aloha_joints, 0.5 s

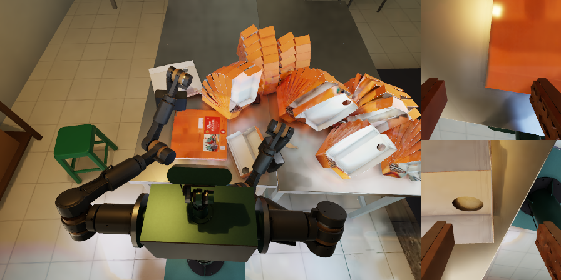R joints 152 -135 108 101 -50 -146 -124, 342 -269 124, -7 24 -97, -96 -28 1, 40. L joints -159 -126 98 -58 19 130 -30, 551 188 243, -1 14 -99, 9 -99 -14, 40. Camera -153 -34 1195, 51 2 -86, 4 -100 0
[-2.772, -2.198, 1.706, -1.005, 0.327, 2.261, -0.526, 0.56, 2.658, -2.353, 1.892, 1.755, -0.879, -2.554, -2.159, 0.55]

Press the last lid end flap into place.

[-2.766, -2.200, 1.707, -1.005, 0.330, 2.260, -0.530, 0.56, 2.584, -2.368, 1.862, 1.757, -0.828, -2.515, -2.137, 0.46]
